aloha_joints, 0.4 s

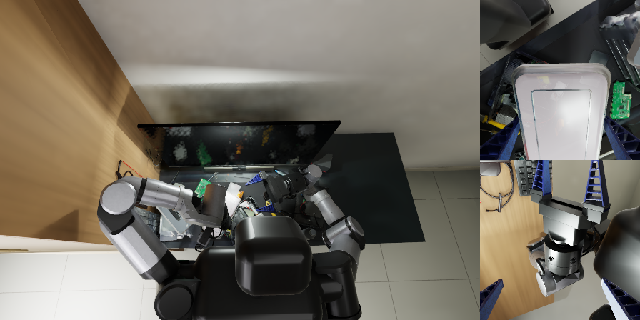R joints -33 -34 29 -73 -150 90 -10, 276 -16 340, -33 91 26, -94 -34 0, 103. L joints 61 155 79 -142 -79 -63 21, 202 125 241, -6 6 -100, 50 87 2, 88. Camera 67 40 1253, 37 -1 -93, -3 -100 0
[1.061, 2.705, 1.384, -2.479, -1.383, -1.102, 0.375, 0.86, -0.584, -0.593, 0.504, -1.275, -2.617, 1.578, -0.175, 1.00]

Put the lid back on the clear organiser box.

[0.822, 2.692, 1.036, -2.480, -1.277, -0.969, 0.292, 0.79, -0.584, -0.593, 0.504, -1.275, -2.617, 1.578, -0.175, 1.00]
